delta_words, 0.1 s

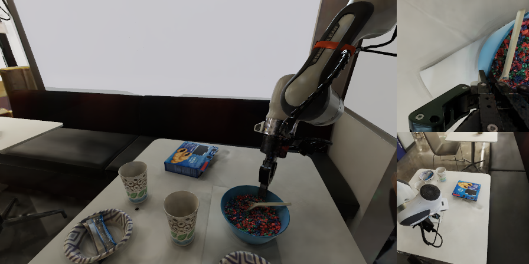R 191 400 451, -23 91 -33, -51 -41 -76, 4. Camera 461, 0 41 91, 100 1 0

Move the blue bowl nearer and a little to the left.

R right 2 up 1 near 6 tipaway 0 close 4
